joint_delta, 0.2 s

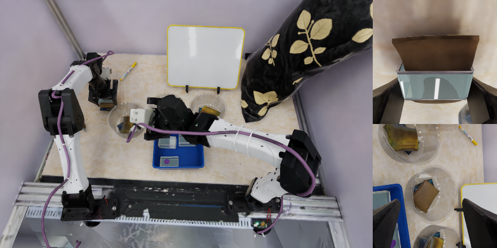R joints 57 85 64 -10 4 -44, 277 42 213, 53 68 -52, 78 -14 61, 84. L joints 0 136 114 -56 0 0, 477 303 24, 20 0 -98, -1 -100 0, 74. Camera -123 -47 864, 49 -2 -87, -5 -100 0

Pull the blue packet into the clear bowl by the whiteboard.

R500500500500500500501 L509545664410522413459
